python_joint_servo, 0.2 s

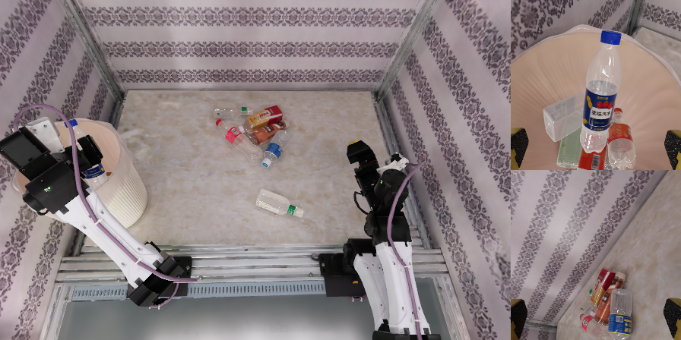R joints -1 25 29 -14 -5 60, 258 -297 263, 98 6 -18, -12 -50 -85, 93. L joints 47 57 88 -69 15 10, 193 454 373, 69 41 -59, 52 -86 1, 92. Camera -181 25 950, 49 -3 -87, -3 -100 2
right.servo_j([-0.026, 0.432, 0.509, -0.250, -0.095, 1.040])
right.gripper.move(0.093)
left.servo_j([0.825, 0.993, 1.541, -1.203, 0.254, 0.171])
left.gripper.move(0.092)

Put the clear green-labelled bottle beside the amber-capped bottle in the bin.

left.servo_j([0.817, 0.987, 1.540, -1.186, 0.254, 0.166])
left.gripper.move(0.093)
